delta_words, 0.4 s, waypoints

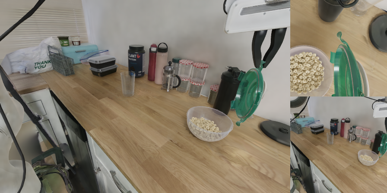R 323 91 369, 17 98 -6, 92 -18 -35, 9. Camera 394, 1 49 87, 100 -3 0

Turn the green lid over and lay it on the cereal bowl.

R right 10 down 5 away 1 tipaway 0 close 9
